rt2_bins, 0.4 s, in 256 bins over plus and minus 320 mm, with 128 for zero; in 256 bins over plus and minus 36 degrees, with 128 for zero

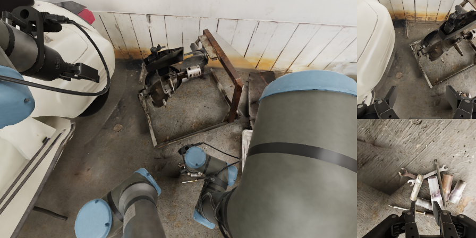R 245 -11 87, 7 1 -100, 45 -89 3, 35. L 372 340 617, 49 2 -87, 0 -100 -2, 88. Camera 73 0 939, 49 10 -87, 11 -99 -5

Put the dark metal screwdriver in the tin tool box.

0 126 118 127 123 132 197 153 128 128 128 128 128 128 0
